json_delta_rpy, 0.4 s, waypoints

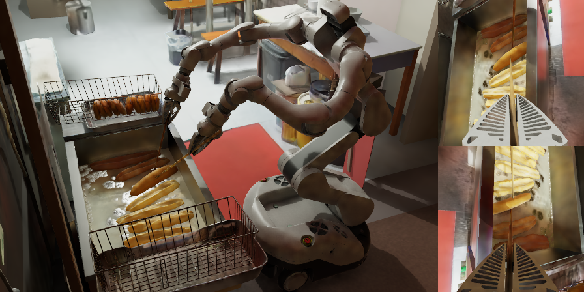R 666 -285 56, 47 22 -85, 87 -1 48, 12. L 638 55 102, 48 -21 -85, -88 -5 -48, 12. Base. Camera 1059 1522 1173, -28 -78 -56, -94 34 0

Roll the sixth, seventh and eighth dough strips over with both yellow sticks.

{"right": {"position": {"x": 2.7, "y": 2.4, "z": 0.3}, "rotation": {"roll": -0.2, "pitch": 0.3, "yaw": -0.9}, "grip": 0.00}, "left": {"position": {"x": 7.2, "y": -11.9, "z": 2.4}, "rotation": {"roll": -0.1, "pitch": 0.0, "yaw": 0.3}, "grip": 0.00}, "base": {"forward": -0.1, "left": 0.1, "turn_left": 0.0}}
